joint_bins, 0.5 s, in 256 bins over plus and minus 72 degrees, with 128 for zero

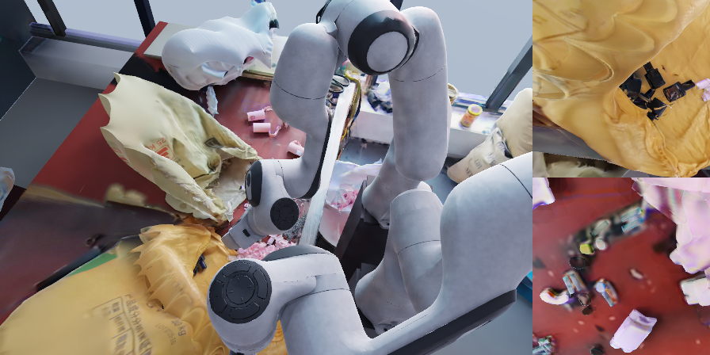R joints -8 24 32 -144 -96 144 9, 398 20 39, 41 -28 -87, 56 83 -1, 28. L joints 14 -33 21 -152 13 119 69, 298 361 312, 0 -1 -100, 2 -100 1, 78. Camera 248 471 1002, 11 -53 -84, -98 -20 0

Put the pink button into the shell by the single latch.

128 130 128 129 127 127 129 93 128 128 128 128 128 128 128 255
